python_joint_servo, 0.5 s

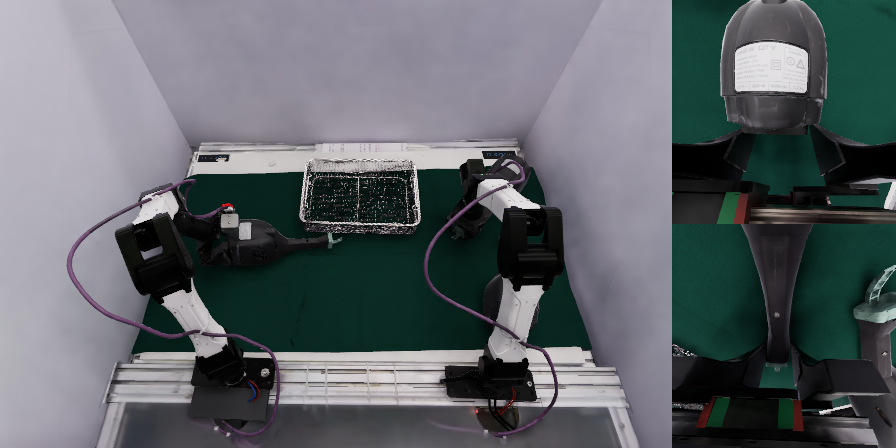R joints 3 119 86 -45 10 42, 412 -291 17, 20 -17 -96, -64 -77 0, 40. L joints 26 112 79 -71 38 110, 320 375 59, 11 -64 -76, -98 -18 1, 86. Camera -172 13 964, 54 6 -84, 5 -100 -4
right.servo_j([0.056, 2.079, 1.497, -0.783, 0.178, 0.729])
right.gripper.move(0.040)
left.servo_j([0.461, 1.950, 1.387, -1.244, 0.663, 1.925])
left.gripper.move(0.086)

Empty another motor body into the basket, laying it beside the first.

right.servo_j([0.123, 1.948, 1.311, -0.742, 0.191, 0.773])
right.gripper.move(0.000)
left.servo_j([0.458, 1.946, 1.385, -1.235, 0.655, 1.919])
